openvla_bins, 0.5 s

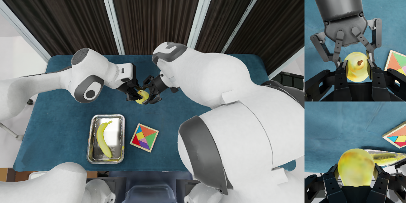R -45 -26 825, -70 48 53, 29 87 -40, 62. L -60 -42 780, 53 32 79, 4 92 -40, 35. Camera 877, 0 -40 -92

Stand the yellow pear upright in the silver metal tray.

129 128 129 128 129 129 254 128 128 128 128 128 128 0
